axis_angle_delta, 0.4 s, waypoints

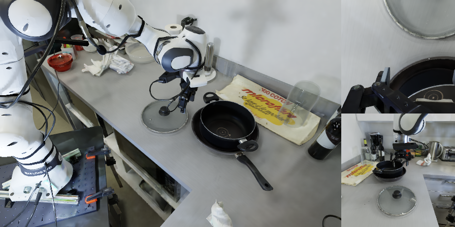R 586 91 167, -3 0 -100, 71 71 -2, 88. Camera 322 -529 779, 21 69 -70, 96 -29 0

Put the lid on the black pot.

position: -7.1 13.5 -3.5; rotation: 0.14 -0.94 -0.31 1.4
